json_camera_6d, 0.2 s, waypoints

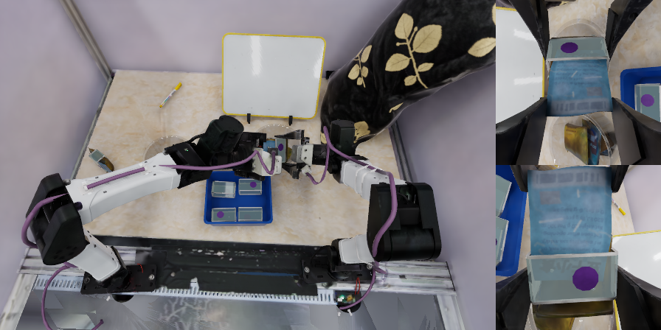R 87 -43 835, -97 -8 23, 4 -98 -18, 75. L 30 -34 775, 75 -8 65, -2 99 15, 63. Camera 864, 0 -49 -87
{"right": {"position": [0.087, -0.043, 0.835], "rotation": [-0.242, 0.163, -0.956, 0.040, -0.983, -0.178], "gripper": 0.075}, "left": {"position": [0.030, -0.034, 0.775], "rotation": [0.657, 0.122, -0.744, -0.020, 0.989, 0.145], "gripper": 0.063}}

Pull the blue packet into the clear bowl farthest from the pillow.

{"right": {"position": [0.088, -0.043, 0.837], "rotation": [-0.257, 0.156, -0.954, 0.049, -0.984, -0.174], "gripper": 0.035}, "left": {"position": [0.007, -0.033, 0.757], "rotation": [0.653, 0.126, -0.747, -0.020, 0.989, 0.150], "gripper": 0.061}}
